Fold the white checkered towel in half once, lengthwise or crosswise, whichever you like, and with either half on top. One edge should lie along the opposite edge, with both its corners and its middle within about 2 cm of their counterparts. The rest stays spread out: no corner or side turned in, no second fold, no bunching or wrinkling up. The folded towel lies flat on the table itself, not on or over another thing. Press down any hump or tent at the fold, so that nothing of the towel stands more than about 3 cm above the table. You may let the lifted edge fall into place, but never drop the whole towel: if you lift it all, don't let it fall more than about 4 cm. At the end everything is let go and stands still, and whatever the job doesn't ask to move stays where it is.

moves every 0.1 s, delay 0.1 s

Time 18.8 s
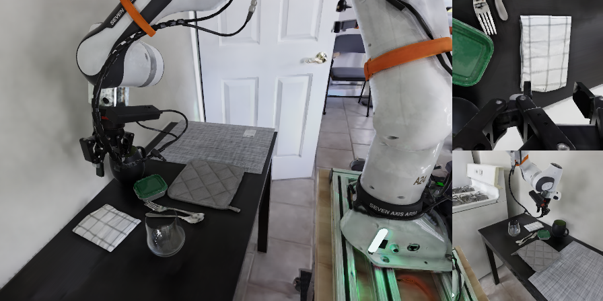C533 R419602385484594472453467418046e532485382

hold
hold
hold
hold
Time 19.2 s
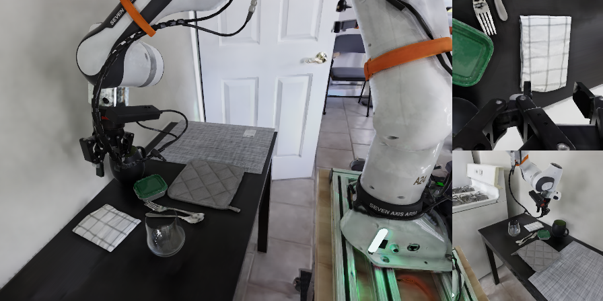C533 R419602385484594472453467418046e532485382

done
